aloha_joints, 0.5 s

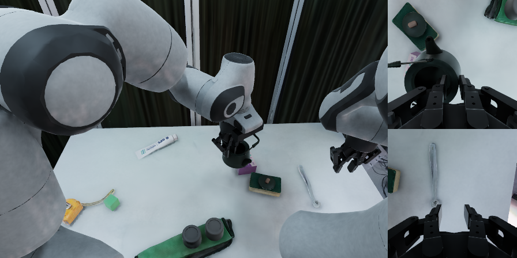R joints -26 -14 -2 -158 1 144 -76, 345 -430 159, 2 0 -100, 4 -100 0, 35. L joints -17 8 -22 -131 5 138 59, 410 -86 167, 1 0 -100, -54 84 0, 19. Camera -152 0 781, 73 4 -68, 2 -100 -3
[-0.296, 0.132, -0.389, -2.280, 0.081, 2.406, 1.033, 0.23, -0.453, -0.246, -0.032, -2.749, 0.011, 2.518, -1.324, 0.41]

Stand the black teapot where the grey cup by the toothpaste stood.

[-0.388, 0.348, -0.391, -2.000, 0.171, 2.314, 0.945, 0.00, -0.500, -0.353, -0.067, -2.763, -0.026, 2.412, -1.378, 0.42]
